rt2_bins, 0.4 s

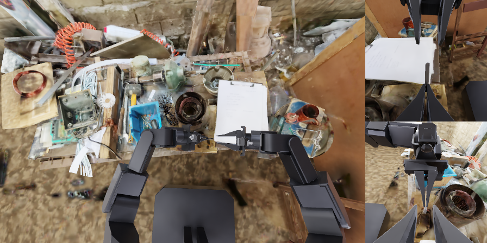R 471 -37 264, 7 92 -39, 98 0 19, 22. L 482 13 207, 7 -91 -41, -99 -1 -17, 2. Camera 374 99 885, 25 1 -97, 4 -100 0

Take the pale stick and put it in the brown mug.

0 132 134 113 128 128 128 197 129 129 128 128 129 128 255
